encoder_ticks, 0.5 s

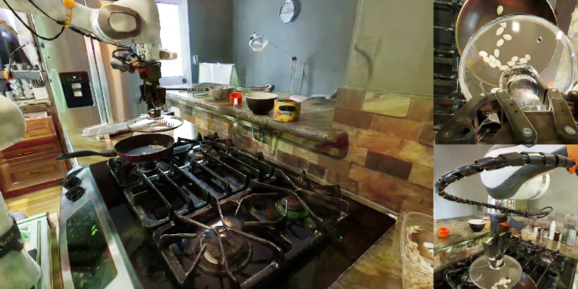R joints -59 -41 75 -125 42 108 -11, 443 238 196, -2 1 -100, -13 99 1, 44. Camera 177 -539 384, 52 77 -36, 83 -56 -2
1382,1582,2900,626,2523,3271,1923,44

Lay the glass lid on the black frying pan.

1476,1558,2850,526,2535,3316,1890,4
